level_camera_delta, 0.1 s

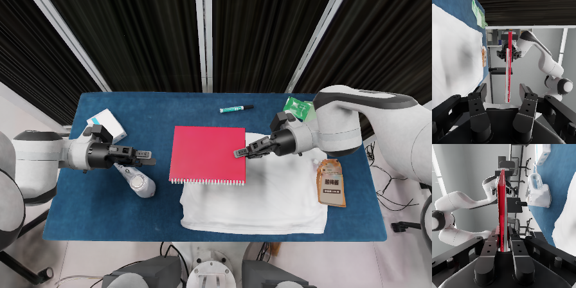R 76 631 224, -96 0 -28, -1 100 3, 11. L -191 638 212, 100 6 -4, 6 -100 -2, 55. Camera 858, 1 93 38, 100 -1 0

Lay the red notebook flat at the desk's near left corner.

R496497496497494499489 L508493503497494494499
